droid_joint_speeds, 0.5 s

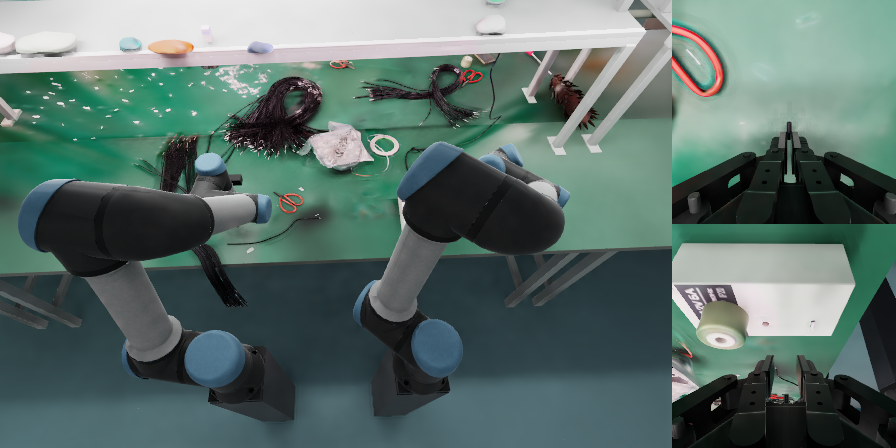R joints -222 -76 113 -94 -57 40, 467 -314 129, 2 71 -70, -100 3 0, 22. L joints -190 -74 125 -140 -90 -8, 480 302 37, -1 1 -100, -3 -100 -1, 4. Camera -182 -23 1049, 53 -1 -85, -4 -100 -1

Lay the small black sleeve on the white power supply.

[0.00, 0.00, 0.00, 0.00, 0.00, 0.00, 0.74, -0.03, 0.02, -0.02, -0.03, -0.03, 0.04, 1.00]
